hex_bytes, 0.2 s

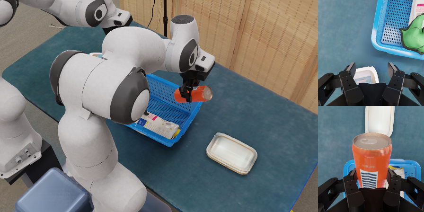R 123 980 824, 16 98 -7, -49 2 -87, 54. L -158 1015 1087, 26 96 -8, -33 1 -94, 63. Camera 1204, 0 79 61, 100 0 0

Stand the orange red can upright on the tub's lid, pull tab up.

9FA83F8CE7CDAA3821D6292182E8887C28DB88A564
